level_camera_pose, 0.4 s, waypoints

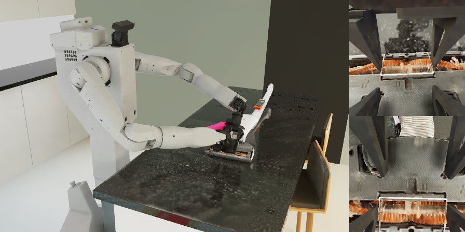R 288 834 1751, 34 64 69, 91 -2 -42, 79. L 311 802 1790, -26 82 -50, -88 1 47, 61. Base. Camera 885, 0 34 94, 100 0 0
R572709688534564569591498458079 L578700698474582450412501547061 B500500500

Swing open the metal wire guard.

R570707685541537583590497457075 L578700698474582450412501547062
